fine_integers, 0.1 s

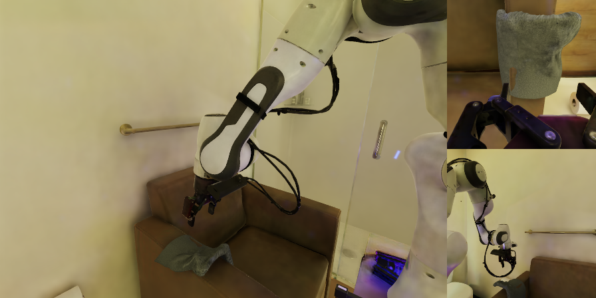R 549 149 80, 16 1 -99, -4 100 0, 88. Camera 125 533 440, 64 -74 -21, -75 -66 3
54925,14918,7973,-585,29819,116,8759

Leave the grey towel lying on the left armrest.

55002,14894,7799,-580,29821,109,8796
